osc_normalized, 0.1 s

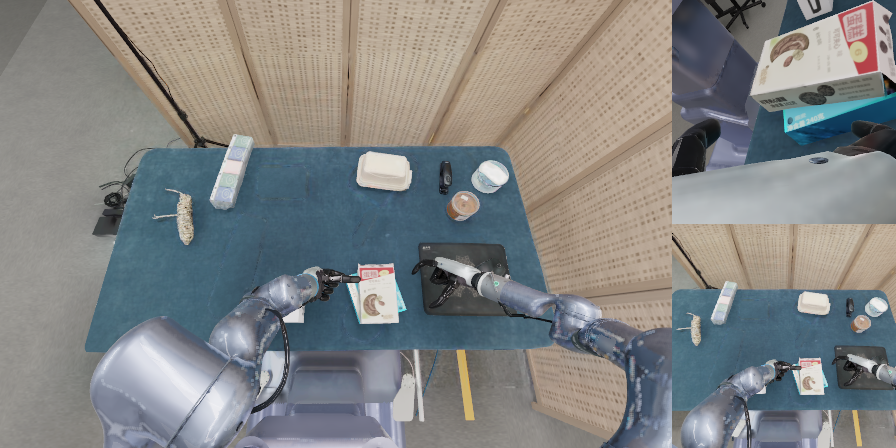R 332 -268 127, -45 74 -49, 85 19 -50, 100, tips -1 71 139, -8 158 142, -18 87 88, -34 86 78, -50 86 70. L 354 -68 150, 17 -94 -29, 26 33 -91, 92, tips -8 76 135, 1 154 141, 15 84 91, 30 86 77, 46 87 67. Camera 235 -35 856, 36 0 -93, 1 -100 0

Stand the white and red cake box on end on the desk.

[0.002, 0.032, -0.040, 0.004, 0.000, 0.003, -1.00, 0.000, 0.000, 0.000, 0.000, 0.000, 0.000, 0.000, 0.000, 0.000, 0.000, 0.000, 0.000, 0.000, 0.000, 0.000, 0.006, -0.020, -0.048, -0.004, -0.001, -0.001, -1.00, 0.000, 0.000, 0.000, 0.000, 0.000, 0.000, 0.000, 0.000, 0.000, 0.000, 0.000, 0.000, 0.000, 0.000, 0.000]
